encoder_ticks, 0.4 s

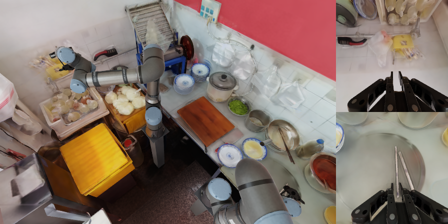R joints -120 -91 -152 -8 101 -28, 277 -565 35, 38 -1 -92, -2 -100 0, 21. L joints 57 -86 -98 -37 42 215, -286 890 534, -2 90 -43, -100 0 5, 20. Camera -339 -279 1207, 36 45 -82, 78 -63 0
677,1015,321,1958,3194,1729,21,2695,1073,936,1631,2523,4494,20

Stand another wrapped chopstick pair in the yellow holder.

676,1004,326,1965,3195,1727,20,2694,1072,936,1630,2523,4494,20
